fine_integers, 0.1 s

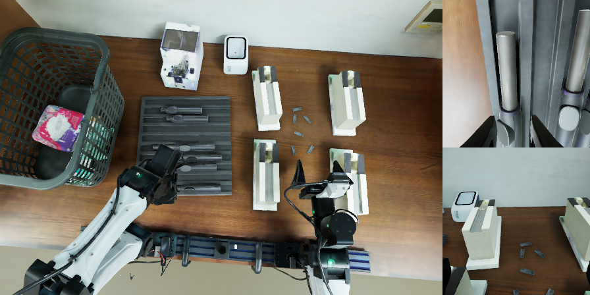R 245 -235 185, 99 7 -8, 7 -100 -6, 99. L 172 181 79, 15 -5 -99, 99 7 15, 24. Camera 51 20 897, 30 2 -95, 7 -100 1
24501,-23491,18504,-22403,-103,-20655,9900,17241,18111,7868,20500,21903,1034,2403

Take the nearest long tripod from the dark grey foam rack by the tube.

24501,-23491,18513,-22400,-104,-20659,9900,16988,18103,7504,20364,22051,793,2423
